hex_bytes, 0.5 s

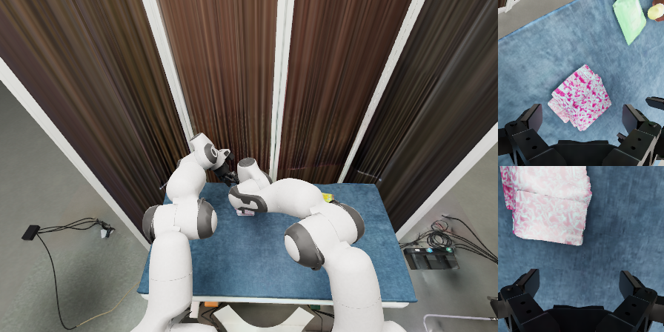R -1 1085 643, 7 99 -10, 100 -7 7, 85. L -94 1046 771, 50 84 -22, 69 -54 -48, 85. Camera 1162, -2 76 65, 100 2 0

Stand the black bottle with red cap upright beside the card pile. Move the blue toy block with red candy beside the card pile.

5C5DB08DC6C44EE49B0164927276A7A71787CB8000
